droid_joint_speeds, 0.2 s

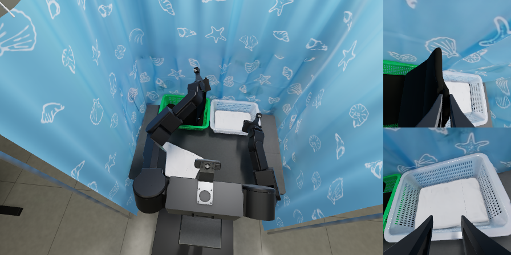R joints -21 24 14 -100 -38 -25 52, 538 -260 212, 84 12 -53, -4 -96 -28, 36. L joints 67 -7 -46 74 62 53 -56, 661 21 381, 72 -33 -62, -1 -89 46, 9. Camera -161 42 1257, 51 3 -86, 9 -100 2

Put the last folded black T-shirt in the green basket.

[0.00, 0.00, 0.00, 0.00, 0.00, 0.00, 0.00, 0.64, -0.04, 0.04, 0.01, -0.10, 0.02, -0.12, 0.04, 1.00]
